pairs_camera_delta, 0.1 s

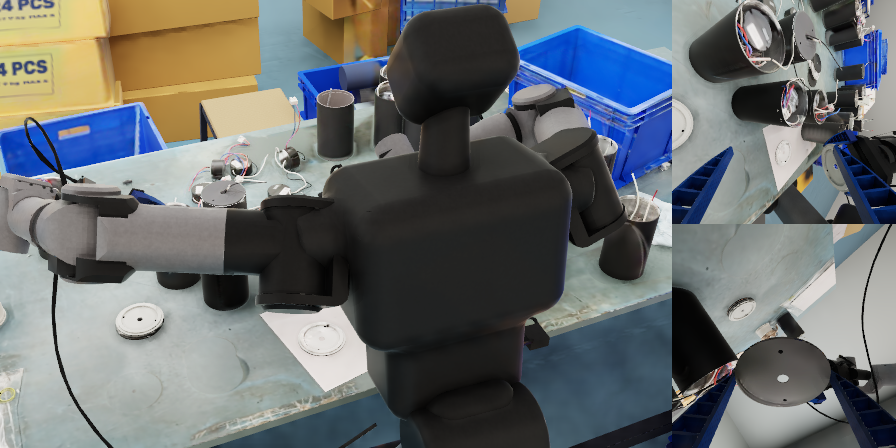R -133 31 1526, -88 47 8, -8 2 -100, 93. L -338 20 1539, 62 13 77, 57 -76 -32, 101. Camera 1163, 0 -80 -60

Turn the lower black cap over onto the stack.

R: position x=-25 y=-33 z=+1 rotation rx=-2.7 ry=-5.2 rz=+7.0 grip=-11 | L: position x=+18 y=-25 z=-15 rotation rx=+1.1 ry=+2.6 rz=-9.3 grip=+2
